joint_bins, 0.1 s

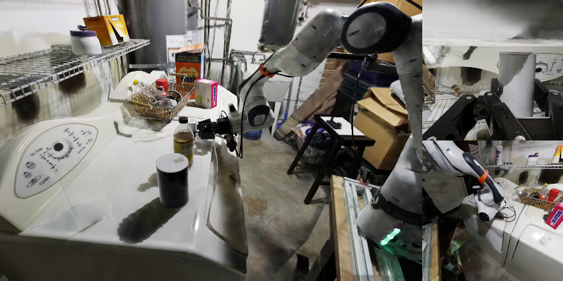R joints -12 32 -3 -117 125 120 -153, 722 -30 50, 83 52 -19, -53 85 0, 41. Camera 345 625 468, 34 -79 -52, -90 -43 5

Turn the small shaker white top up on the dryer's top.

128 128 128 128 128 128 128 3
